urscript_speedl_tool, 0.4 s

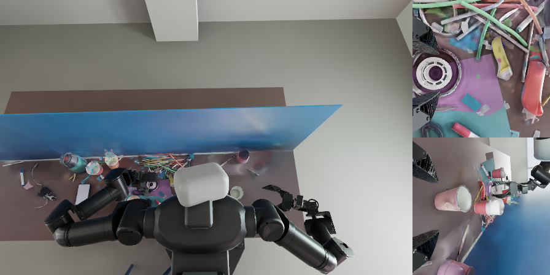R 281 1271 158, -91 31 28, 30 0 95, 77. L -340 1364 235, 26 97 0, 1 0 -100, 60. Camera 1380, -1 93 36, 100 1 0

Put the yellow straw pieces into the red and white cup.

speedl(in_tool([0.000, 0.000, 0.000, 0.00, 0.00, 0.00]), a=5) # right
rq_move(42) # right
speedl(in_tool([0.004, 0.002, -0.054, 0.00, 0.00, 0.00]), a=5) # left
rq_move(94) # left
